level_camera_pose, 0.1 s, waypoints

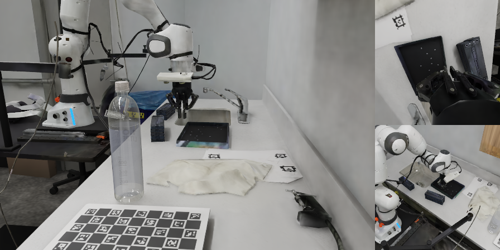R -23 295 1156, 0 100 -1, -94 0 35, 17. Camera 387, 0 28 96, 100 1 0
R494574539500600499406500535017

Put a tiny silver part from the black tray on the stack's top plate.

R511579536500600500417500555017
